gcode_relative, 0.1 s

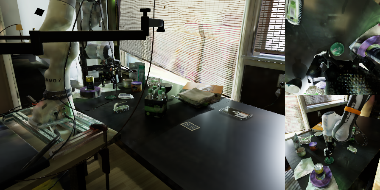R 471 179 85, 0 1 -100, -27 96 1, 88. Camera -488 -931 545, 73 60 -33, 64 -77 1

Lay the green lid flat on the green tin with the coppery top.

G91 G1 X-2.5 Y-1.0 Z-2.7 A0.1 B-0.1 C-0.1 S87.8
